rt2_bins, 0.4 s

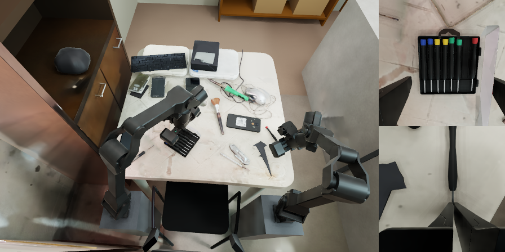R 290 -353 14, 32 18 -93, 47 -88 -1, 0. L 296 95 108, 10 10 -99, 84 -55 3, 86. Camera -116 45 866, 50 1 -87, 3 -100 0

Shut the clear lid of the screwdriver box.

0 128 128 128 128 128 128 255 103 144 115 138 142 128 0
